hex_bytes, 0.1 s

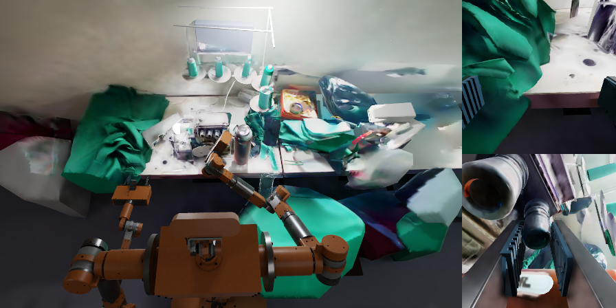R -12 1130 749, 24 40 89, 48 -84 25, 20. L -446 1258 568, -2 39 92, 100 4 0, 88. Camera 1336, 1 87 50, 100 -2 0

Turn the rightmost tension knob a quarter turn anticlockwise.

7FF80880278D7FF674D7C800800800800800800000
